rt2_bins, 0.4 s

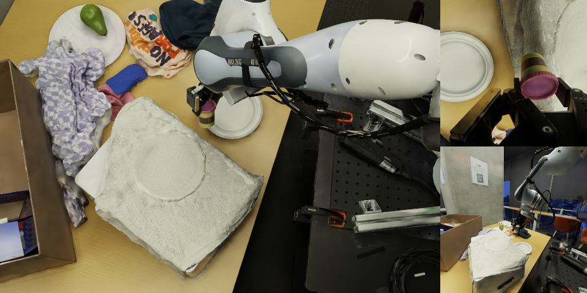R 634 -39 213, 21 33 -92, 60 70 38, 50. Camera 513 372 1274, 6 -29 -96, -98 -19 0

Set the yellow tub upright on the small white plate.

0 126 95 101 81 114 151 224
